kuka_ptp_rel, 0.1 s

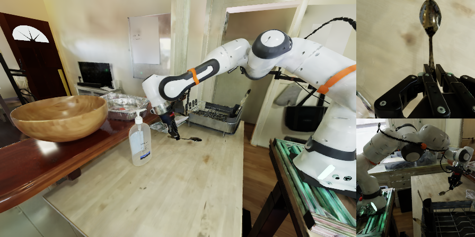R joints -21 63 43 -72 -41 93 3, 622 55 63, -39 -16 -90, -38 92 0, 14. Camera 395 611 464, 34 -84 -43, -92 -40 4

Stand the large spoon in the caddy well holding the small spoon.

PTP_REL {A1 -0.61, A2 -1.12, A3 -0.02, A4 -0.82, A5 0.70, A6 -0.34, A7 2.60}
GRIP(0.0)
